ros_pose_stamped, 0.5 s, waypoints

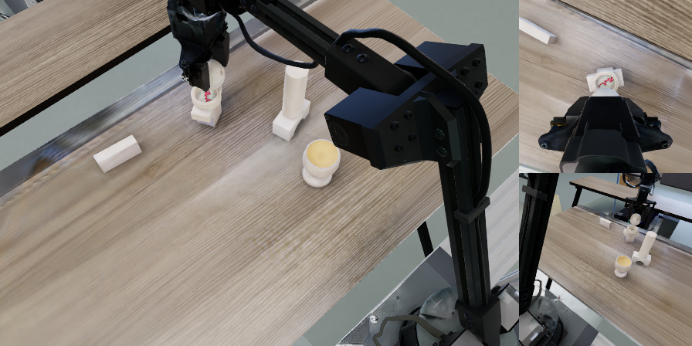R 425 -8 118, -1 1 -100, 39 -92 -1, 39. Camera 95 192 554, 35 -30 -89, -66 -75 0
pose: {position: {x: 0.4246, y: -0.0081, z: 0.1178}, orientation: {x: -0.980, y: -0.201, z: 0.003, w: 0.005}}
gripper: {position: 0.0394}

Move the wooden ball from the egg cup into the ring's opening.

pose: {position: {x: 0.4317, y: -0.0021, z: 0.0936}, orientation: {x: -0.979, y: -0.202, z: -0.003, w: 0.001}}
gripper: {position: 0.0000}
